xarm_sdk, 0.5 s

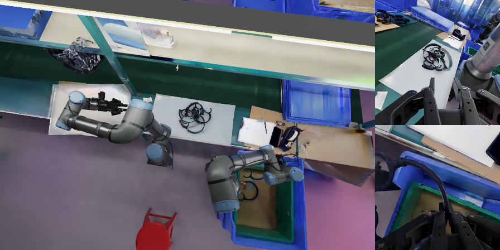R 46 -564 139, 20 11 -97, 40 -92 -2, 8. L 255 482 326, 20 -89 -41, -88 -35 32, 34. Camera -108 0 1429, 27 4 -96, 16 -99 0
right.set_servo_cartesian([46.0, -563.7, 139.1, -179.0, -13.2, 23.3])
right.set_gripper_position(78)
left.set_servo_cartesian([255.0, 481.8, 325.7, 142.3, -58.4, -35.2])
left.set_gripper_position(332)

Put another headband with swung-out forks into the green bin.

right.set_servo_cartesian([-92.5, -627.7, 84.0, -178.5, -12.9, 25.3])
right.set_gripper_position(0)
left.set_servo_cartesian([255.1, 481.7, 325.5, 142.3, -58.4, -35.2])
left.set_gripper_position(325)
